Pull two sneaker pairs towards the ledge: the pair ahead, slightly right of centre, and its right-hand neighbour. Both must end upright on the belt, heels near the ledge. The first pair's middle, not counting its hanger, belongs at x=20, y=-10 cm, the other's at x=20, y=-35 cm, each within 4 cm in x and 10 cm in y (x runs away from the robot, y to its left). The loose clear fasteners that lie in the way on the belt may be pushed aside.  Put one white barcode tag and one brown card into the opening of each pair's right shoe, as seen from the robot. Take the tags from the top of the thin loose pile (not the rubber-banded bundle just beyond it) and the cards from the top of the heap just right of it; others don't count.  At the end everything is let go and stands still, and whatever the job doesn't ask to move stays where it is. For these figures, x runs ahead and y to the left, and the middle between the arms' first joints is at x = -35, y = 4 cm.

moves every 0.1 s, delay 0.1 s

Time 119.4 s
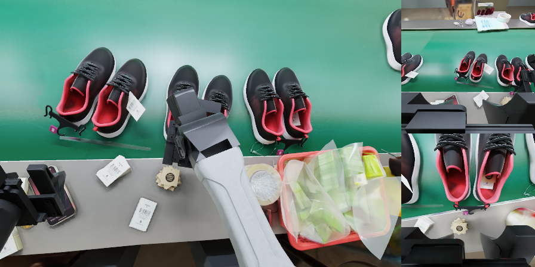C576 R509642258499600506599502485066 L442607252497566575600502503073

R478508491494501504500
R480509492494501504500
R481509492494500503500
R480509492494500503500
R481508492494500503500
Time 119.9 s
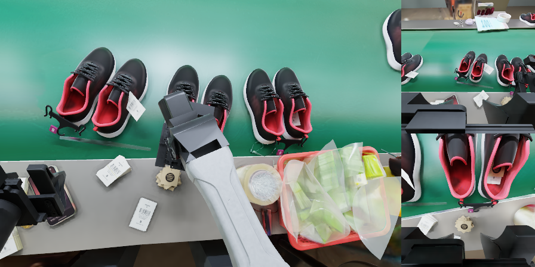C576 R506643256497600503598504483066 L442607252497566575600502503073

R483506493495500503500
R486504494496499503500
R488503495496499503500
R489503496496499502500
R489503496497499502500
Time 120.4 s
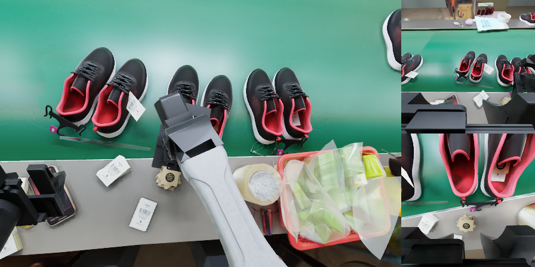C576 R503644255496600501598504482066 L442607252497566575600502503073

R489504496497499502500
R491504496497499502500
R494503497
R497501499
hold
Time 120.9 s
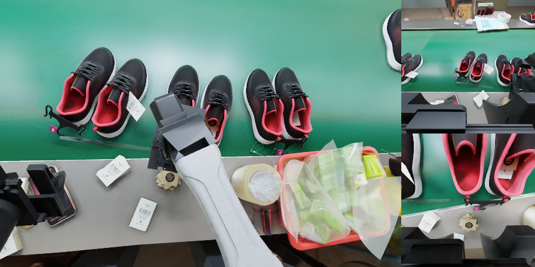C576 R501645254494600498598506483066 L442607252497566575600502503073

hold
hold
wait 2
R501510500497499498500
R502518500495499497500
R502521499495498497500
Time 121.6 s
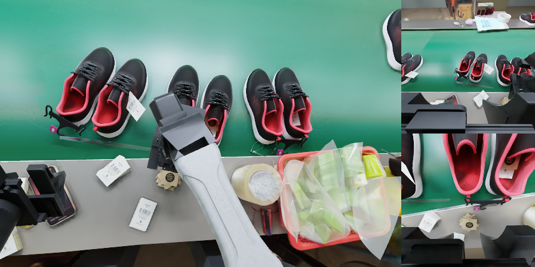C576 R500646255494600497598506483066 L442607252497566575600502503073

R503522497494498497500
R503517498496498497500
R503514498496498498500
R502513499497497498500
R502508501499497499500
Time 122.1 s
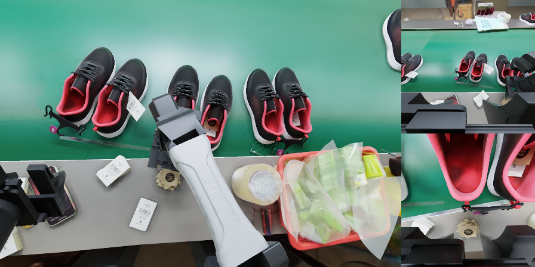C576 R501654254497599490598501483066 L442607252497566575600502503073

R502507501499497499500
R502507500499498499500
R502507500
R502506499
R502505499499498499500
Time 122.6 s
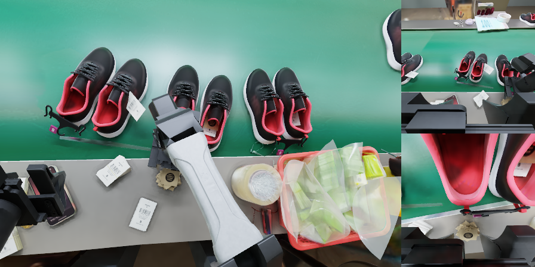C576 R501656254498599488598500483066 L442607252497566575600502503073

R502505499
R502505500
R502505500
R502504500
R502504500
